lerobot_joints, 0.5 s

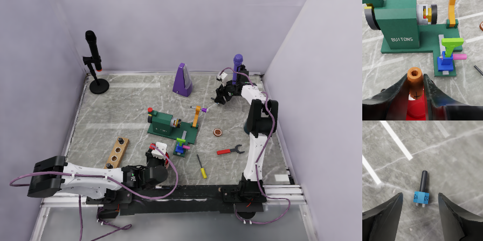R joints -2 133 102 -29 -41 -45, 538 -241 54, 42 64 -65, 82 -57 -3, 55. L joints -85 64 27 1 -65 -29, 165 74 154, 94 -25 -24, -27 -96 -4, 22. Camera -165 17 978, 51 -4 -86, -2 -100 3
{"right_j1.pos": -2.3, "right_j2.pos": 133.0, "right_j3.pos": 101.9, "right_j4.pos": -28.7, "right_j5.pos": -41.2, "right_j6.pos": -44.7, "right_grip.pos": 62, "left_j1.pos": -84.9, "left_j2.pos": 64.0, "left_j3.pos": 26.8, "left_j4.pos": 1.5, "left_j5.pos": -65.2, "left_j6.pos": -29.5, "left_grip.pos": 25}

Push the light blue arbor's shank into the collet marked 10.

{"right_j1.pos": -1.4, "right_j2.pos": 131.3, "right_j3.pos": 94.4, "right_j4.pos": -19.6, "right_j5.pos": -33.8, "right_j6.pos": -37.7, "right_grip.pos": 60, "left_j1.pos": -84.9, "left_j2.pos": 64.0, "left_j3.pos": 26.8, "left_j4.pos": 1.5, "left_j5.pos": -65.2, "left_j6.pos": -29.5, "left_grip.pos": 0}
